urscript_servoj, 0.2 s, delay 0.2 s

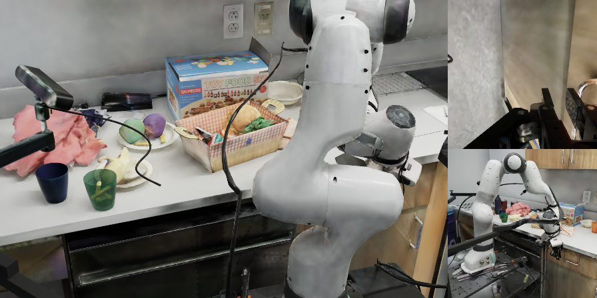R joints -24 20 -11 -141 86 169 -30, 376 -313 128, 33 -5 -94, 94 7 33, 20. Camera -766 389 1016, 84 -23 -49, -26 -97 0
servoj([-0.4183, 0.3449, -0.1845, -2.4584, 1.5037, 2.9556, -0.5294])
rq_move(197)

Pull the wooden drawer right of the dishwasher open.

servoj([-0.4222, 0.4274, -0.1825, -2.3886, 1.7353, 3.0154, -0.7593])
rq_move(195)
